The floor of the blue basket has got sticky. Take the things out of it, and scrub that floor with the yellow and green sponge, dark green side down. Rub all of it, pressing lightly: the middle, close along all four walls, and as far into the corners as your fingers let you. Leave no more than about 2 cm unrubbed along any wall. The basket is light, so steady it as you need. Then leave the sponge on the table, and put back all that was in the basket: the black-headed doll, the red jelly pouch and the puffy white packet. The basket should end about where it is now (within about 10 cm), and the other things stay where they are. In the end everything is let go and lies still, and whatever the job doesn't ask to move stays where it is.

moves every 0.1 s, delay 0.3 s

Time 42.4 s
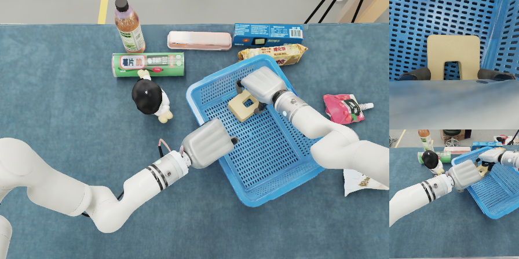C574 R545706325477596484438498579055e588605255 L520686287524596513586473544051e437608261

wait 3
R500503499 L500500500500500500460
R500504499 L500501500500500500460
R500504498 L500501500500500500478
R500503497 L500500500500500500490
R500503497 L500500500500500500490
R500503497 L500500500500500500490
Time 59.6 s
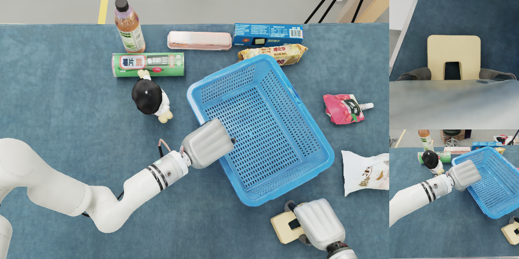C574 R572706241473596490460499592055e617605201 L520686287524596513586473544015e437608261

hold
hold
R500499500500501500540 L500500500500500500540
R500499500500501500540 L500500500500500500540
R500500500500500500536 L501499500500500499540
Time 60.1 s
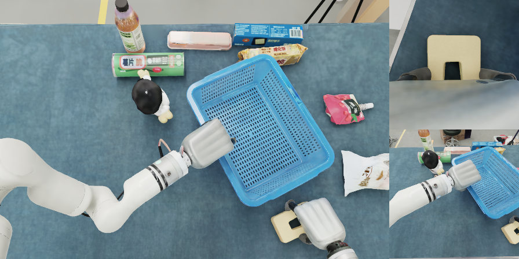C574 R572706241473596490460498592055e617605201 L520686287524596513586473544015e437608261

R501500500500500500518 L501499499500500499540
R500500500500500500509 L501499499500500500540
L501499499500500500529
L501499500500500499515
L501499500500500499507
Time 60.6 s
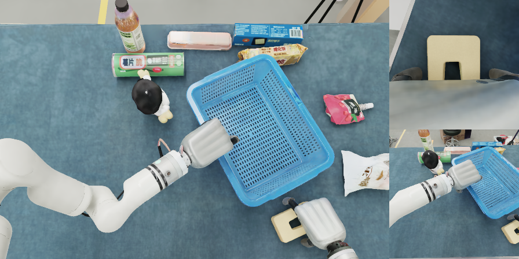C574 R572706241473596490461498592094e617605201 L520686287524596513586473544082e436608261

hold
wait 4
R508478500500501499500 L491480501499500501500
R516457500500502499500 L482461502499499502500
R529453504500504499500 L472457516499496504500
R534458507500505498500 L466463523497494506500
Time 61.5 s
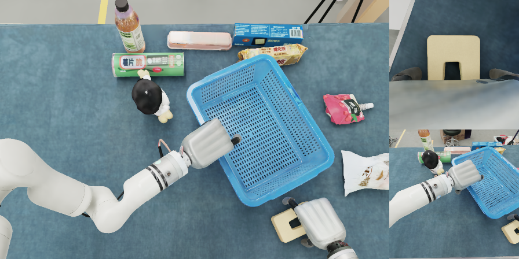C574 R572704242473596490461498592094e618603201 L520685287524596512586473544093e436606261

R531469516501504498500 L467472525497495506500
R523479522500503499500 L473479522497496505500
R520482525500503498500 L474483519497496506500
R513489516 L484488513499497503500
R512492518 L484490514499498502500
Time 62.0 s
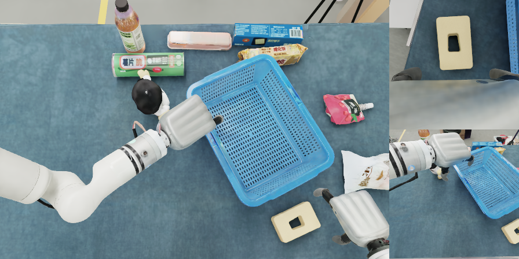C574 R585685246474596493468498595094e623583204 L506668294516598508584482551093e427584265

R514492525499502500500 L478490516498498503500
R518489532 L473486523499497505500
R512493519 L483490515499498503500
R512496520500502498500 L483492515500499502500
R514498527500503499500 L477494517499499503500
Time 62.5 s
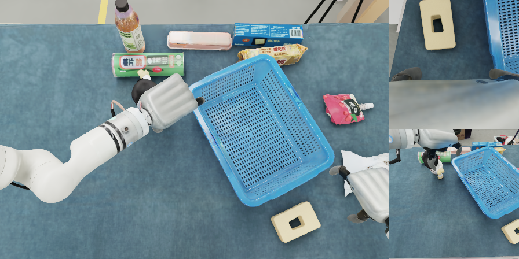C574 R593678260474596494472498596094e622573211 L494662303509600504582490556093e422570262

R516496534501502499500 L471493523499497504500
R512498521 L482495515
R510499521500502499500 L484504512499499503500
R512501528499503499500 L483512513498498503500
R514500535 L479515516498496504500
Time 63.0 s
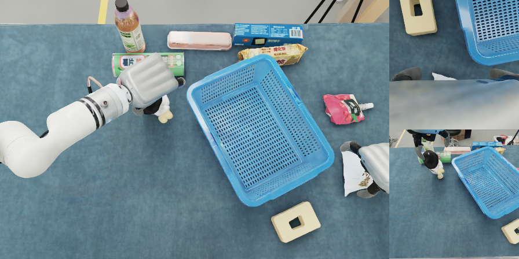C574 R599676272475597496474498597094e620570218 L484659311505600503581495559093e418564259

R509500522 L488511508498498503500
R509502521500502499500 L495504502
R511505528499503499500
R512504535500503499500
R507503522
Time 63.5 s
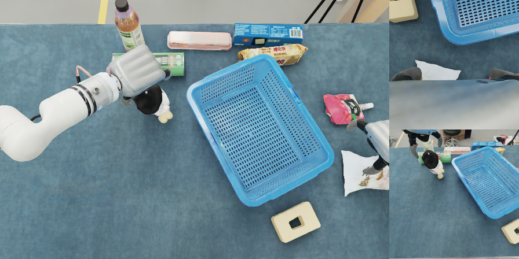C574 R605677285476597495478499597094e619569224 L477663316500600500579500561094e417565259

R507505521500502500500
R511507527
R512506534500502499500
R507505521
R506509520500502500500
